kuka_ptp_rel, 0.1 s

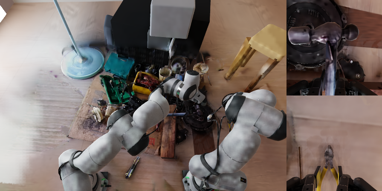R joints -21 20 -17 -135 15 153 -51, 392 -656 26, 2 1 -100, 0 -100 -1, 37. L joints -62 52 17 -60 -29 102 46, 402 -304 142, -27 -10 -96, -96 0 27, 21. Camera -101 10 1187, 54 0 -84, -2 -100 -1

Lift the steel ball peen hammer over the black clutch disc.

R: GRIP(0.1)
L: PTP_REL {A1 -0.05, A2 -0.12, A3 0.04, A4 -0.26, A5 -0.01, A6 0.13, A7 0.08}
L: GRIP(0.0)
